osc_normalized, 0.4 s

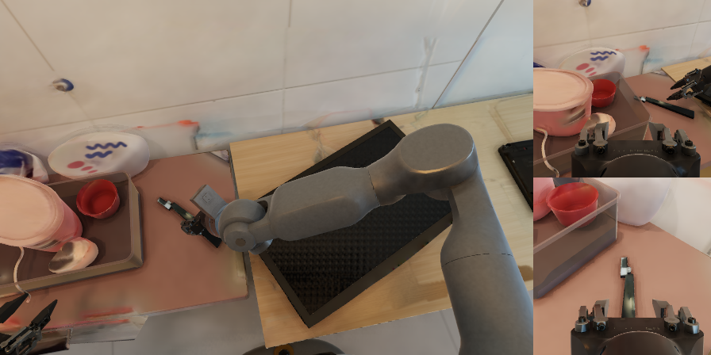R 498 185 70, 47 44 -76, 68 -73 0, 59. L 300 443 259, 75 -32 -59, -38 -92 1, 57. Camera 129 56 927, 45 -9 -89, -19 -98 0

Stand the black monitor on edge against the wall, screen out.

[-0.002, 0.000, 0.056, 0.000, 0.000, 0.000, -0.15, -0.001, -0.001, -0.002, -0.001, 0.000, 0.001, -0.08]
